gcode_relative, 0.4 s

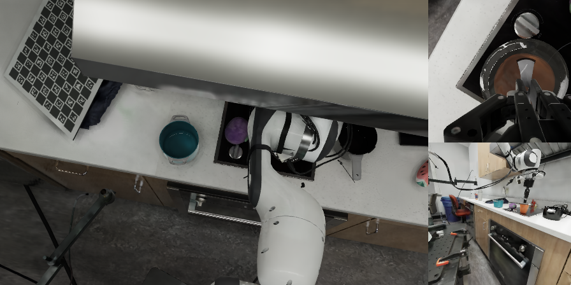R 673 93 98, -5 2 -100, 63 78 -1, 12. Camera 260 120 1269, 26 13 -96, 46 -89 0

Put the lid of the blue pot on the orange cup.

G91 G1 X-0.6 Y0.2 Z0.3 A0.0 B0.0 C0.0 S31.3
